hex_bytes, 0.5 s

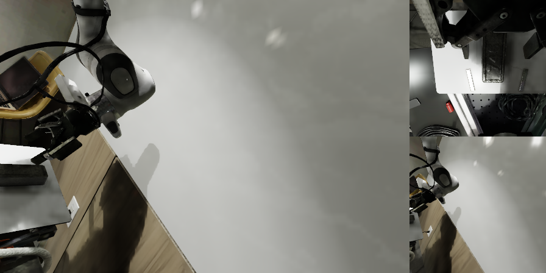R -267 371 451, -40 80 -45, 75 1 -66, 88. Camera 511, 15 24 96, 85 -53 0

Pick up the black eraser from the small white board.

7BB8017167F97FB802007
